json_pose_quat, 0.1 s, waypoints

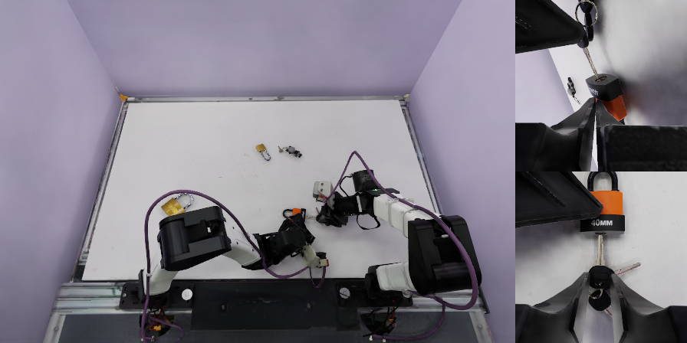R 225 -178 38, 15 74 -66, 98 -21 -1, 23. L 223 -111 33, 61 -62 -49, -36 34 -87, 0. Camera -156 7 953, 51 1 -86, 0 -100 -2
{"right": {"position": [0.225, -0.178, 0.038], "rotation": [0.264, -0.710, -0.570, -0.317], "gripper": 0.023}, "left": {"position": [0.223, -0.111, 0.033], "rotation": [0.189, -0.334, 0.797, -0.466], "gripper": 0.000}}

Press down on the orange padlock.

{"right": {"position": [0.225, -0.177, 0.038], "rotation": [0.264, -0.710, -0.573, -0.312], "gripper": 0.000}, "left": {"position": [0.221, -0.105, 0.020], "rotation": [0.186, -0.332, 0.812, -0.444]}}
